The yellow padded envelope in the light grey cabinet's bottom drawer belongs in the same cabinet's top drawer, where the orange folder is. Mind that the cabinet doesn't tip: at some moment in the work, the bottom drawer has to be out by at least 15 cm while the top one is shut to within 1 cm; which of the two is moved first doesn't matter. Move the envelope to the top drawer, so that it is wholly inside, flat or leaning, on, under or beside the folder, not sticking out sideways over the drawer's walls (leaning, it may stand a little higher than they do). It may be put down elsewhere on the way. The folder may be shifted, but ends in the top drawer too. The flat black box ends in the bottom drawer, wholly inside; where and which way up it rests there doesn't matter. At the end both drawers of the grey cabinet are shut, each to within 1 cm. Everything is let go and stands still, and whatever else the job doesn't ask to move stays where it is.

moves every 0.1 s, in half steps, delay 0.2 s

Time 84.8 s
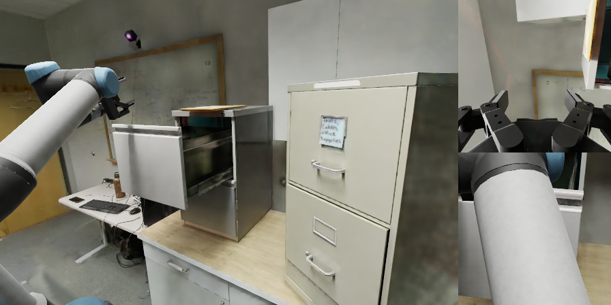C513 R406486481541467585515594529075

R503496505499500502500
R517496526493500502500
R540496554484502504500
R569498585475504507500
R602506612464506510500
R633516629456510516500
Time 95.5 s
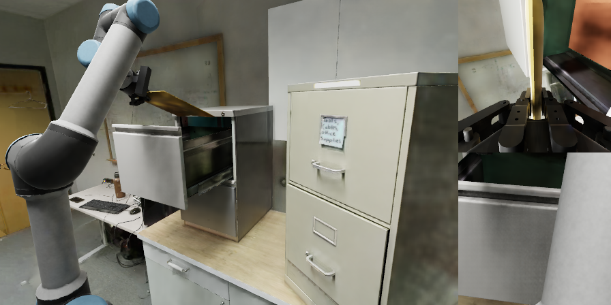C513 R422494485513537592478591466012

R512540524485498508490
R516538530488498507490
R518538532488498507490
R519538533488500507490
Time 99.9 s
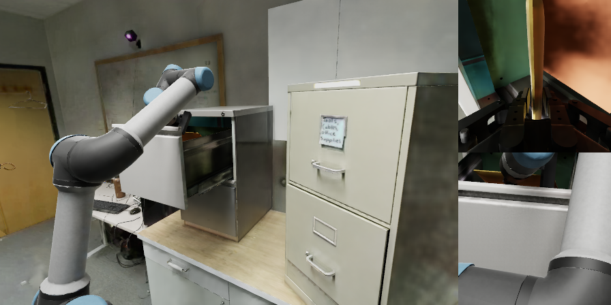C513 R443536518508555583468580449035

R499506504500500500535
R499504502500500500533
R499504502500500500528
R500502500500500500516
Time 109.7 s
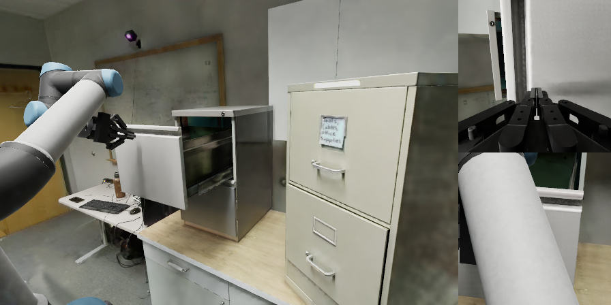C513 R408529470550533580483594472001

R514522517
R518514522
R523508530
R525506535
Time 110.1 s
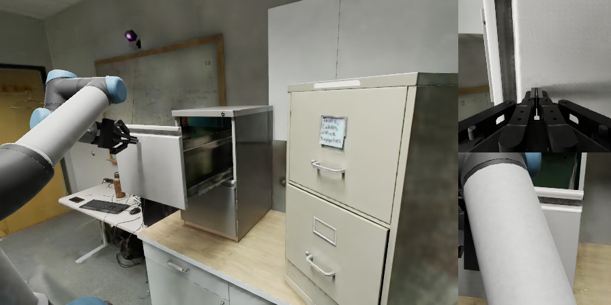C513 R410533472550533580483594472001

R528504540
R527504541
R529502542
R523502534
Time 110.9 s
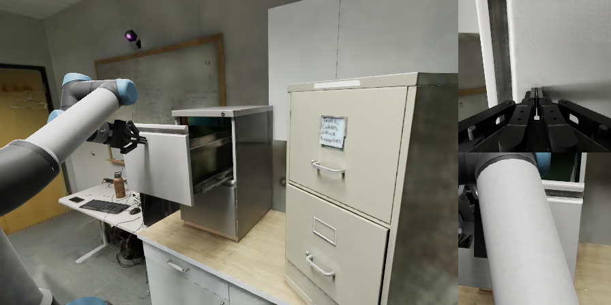C513 R415534480550533580483594472001

R529498542
R529498542
R529496542
R528496540
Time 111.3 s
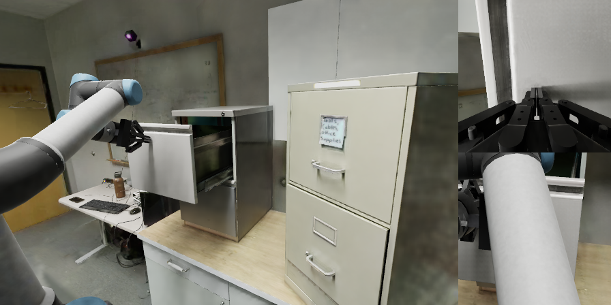C513 R418534485550533580483594472001

R528496540
R529496542
R529496542
R529496542
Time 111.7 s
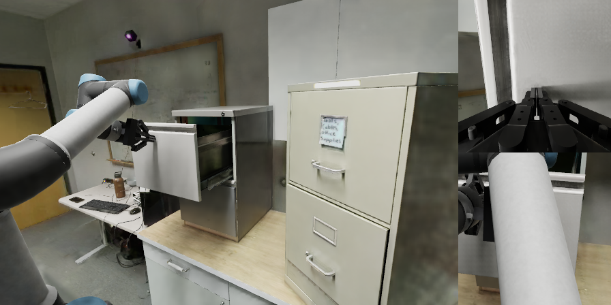C513 R421534490550533580482594472001

R529496542
R529496542
R529496542
R529496542
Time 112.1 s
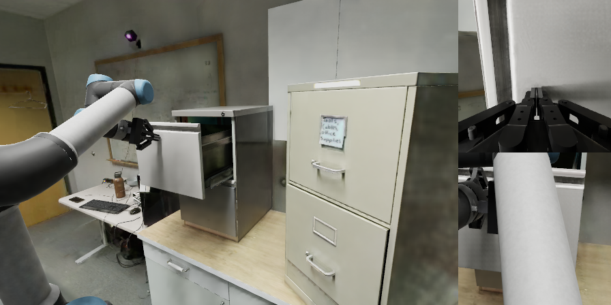C513 R424534495550533580482594472001

R529496542
R529496542
R529496542
R529496542
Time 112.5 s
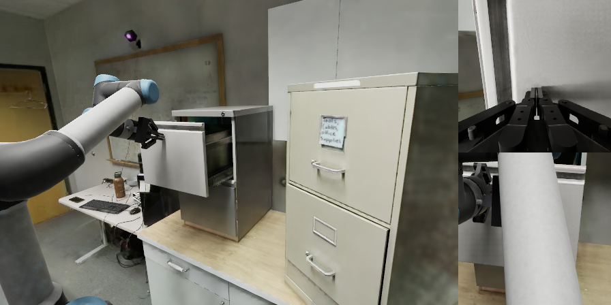C513 R428534500550533580482594472001

R529496542
R529496542
R529496542
R530496540
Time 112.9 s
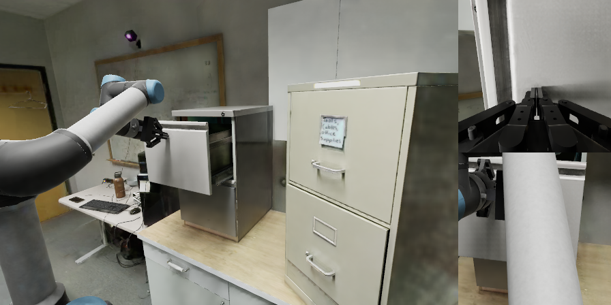C513 R431534505550533580482594472001

R529496542
R529496542
R529496542
R529496542
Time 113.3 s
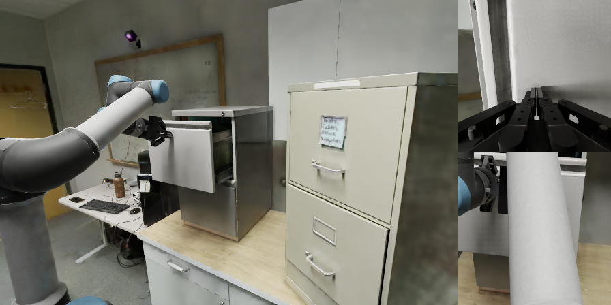C513 R434534510550533580482594472001

R529496542
R529496542
R529496542
R528496540
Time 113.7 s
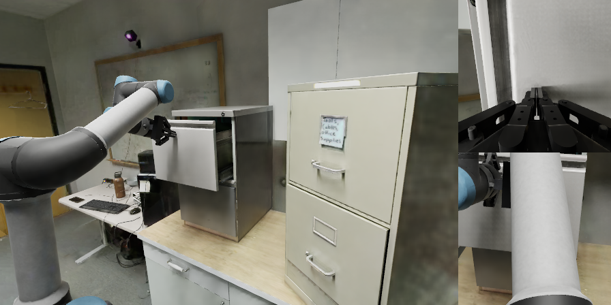C513 R437534515550533580482594472001

R528496540
R528496540
R530498540
R529498542
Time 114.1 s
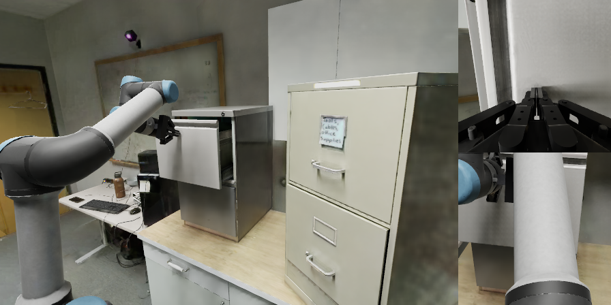C513 R440534520550533580482594472001

R529496542
R529496542
R529496542
R528496540
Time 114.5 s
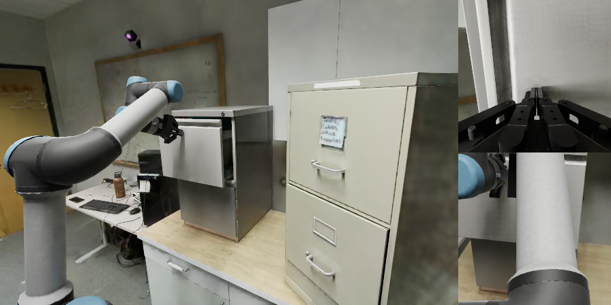C513 R443534525550533580482594472001

R528498540
R528498540
R530498540
R529498542
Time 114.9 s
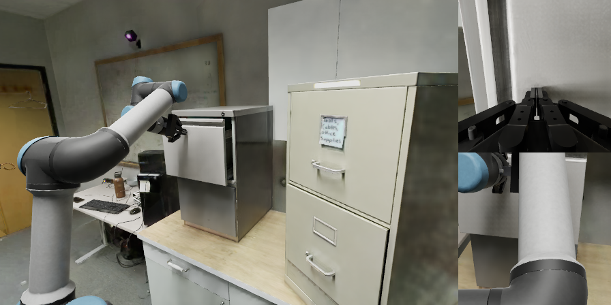C513 R446534530550533580482594472001

R529496542
R529496542
R529498542
R528498540
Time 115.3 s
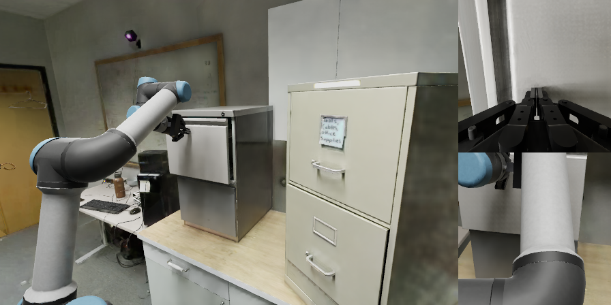C513 R449534535550533580482594472001

R525498535
R523498530
R521498527
R520498525
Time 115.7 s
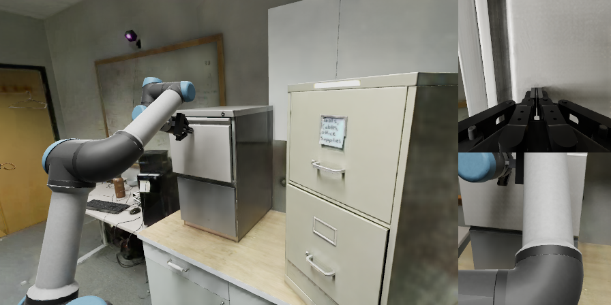C513 R452534539550533580482594472001

R518498524
R518498522
R518498522
R518498522
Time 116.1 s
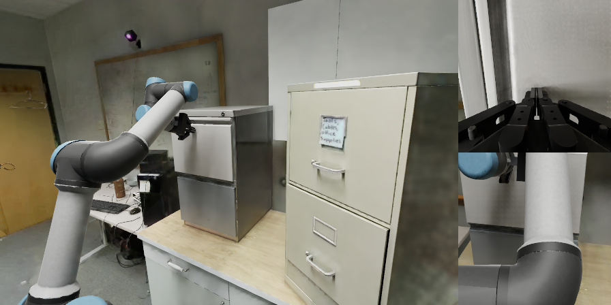C513 R454534542550533580482594472001

R514498517
R511498512
R494480484
R477462458
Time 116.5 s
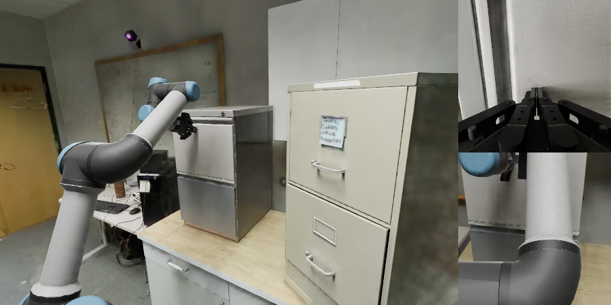C513 R456534545550533580482594472001

R463444435500502500540
R453428419500502500540
R447420411500502500540
R444414408500502500540
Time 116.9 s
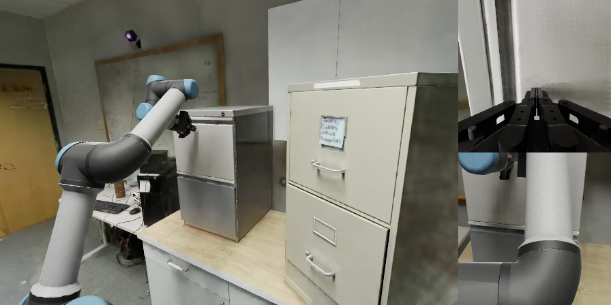C513 R453531540550533580482594472001

R456432429500502500540
R469450449501500498540
R482466468502500499540
R489478480502500499540
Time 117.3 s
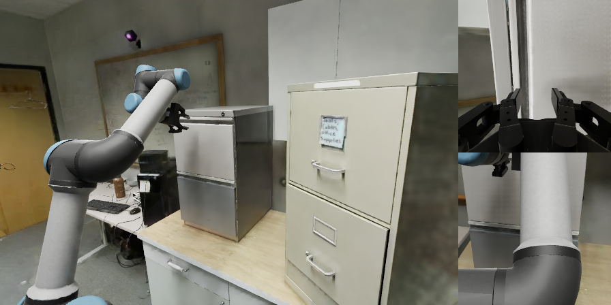C513 R447523531550534579482594471041

R493486488502500499537
R497490491500500500523
R498492493500500500509
R499494496
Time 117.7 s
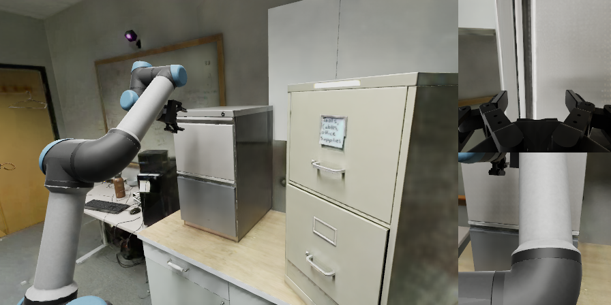C513 R446521529550533580482594472081

R499496498
hold
hold
hold
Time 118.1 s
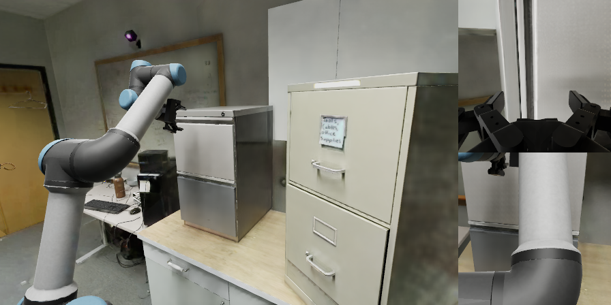C513 R446520529550533580482594472085

hold
R501502502
R501504502
R501504502
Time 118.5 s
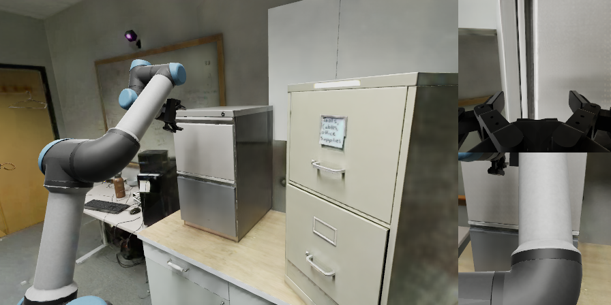C513 R446519529550533580482594472085

R501504502
R501504502
R501504502
R501504502
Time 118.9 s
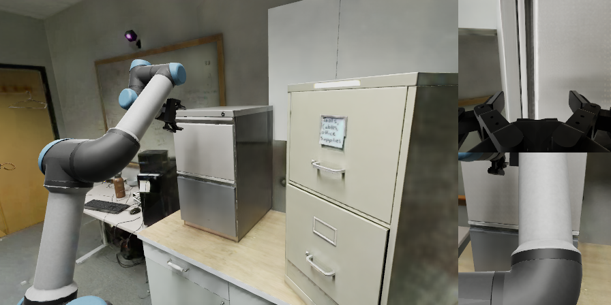C513 R446519529550533580482594472085

hold
hold
hold
hold
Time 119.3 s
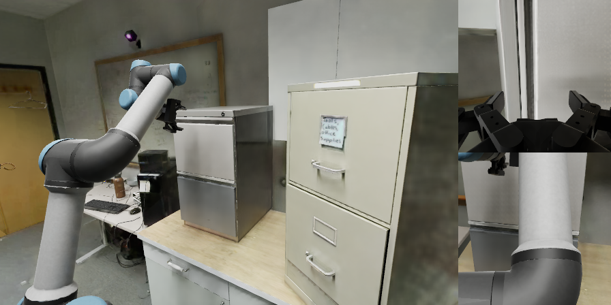C513 R446520529550533580482594472085

hold
hold
hold
hold
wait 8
done
